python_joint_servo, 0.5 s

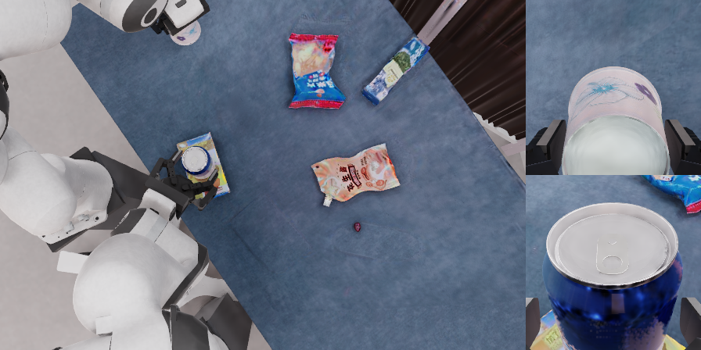R joints 38 11 29 -157 -132 125 120, 263 126 88, 78 38 -50, 43 -90 0, 85. L joints 11 -1 10 -147 0 146 65, 420 405 140, 0 0 -100, -100 0 0, 60. Camera 307 -93 1214, 5 10 -99, 81 -58 -1
right.servo_j([0.667, 0.198, 0.507, -2.747, -2.296, 2.187, 2.096])
right.gripper.move(0.085)
left.servo_j([0.187, -0.012, 0.170, -2.565, 0.003, 2.549, 1.140])
left.gripper.move(0.060)

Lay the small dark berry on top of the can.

right.servo_j([0.605, -0.206, 0.470, -2.787, -1.936, 2.681, 1.738])
